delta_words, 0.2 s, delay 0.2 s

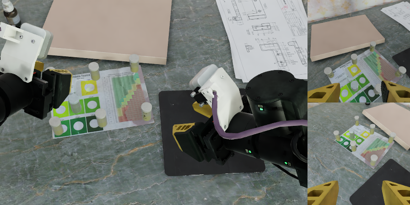R 63 528 317, -67 52 53, 63 1 78, 47. L -167 512 399, 37 49 79, 91 0 -42, 43. Camera 711, 1 83 55, 100 -1 0

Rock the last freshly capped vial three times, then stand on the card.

R right 5 up 20 away 5 tipaway 2 cw 3 tipleft 2 close 1 L tipaway 0 close 1
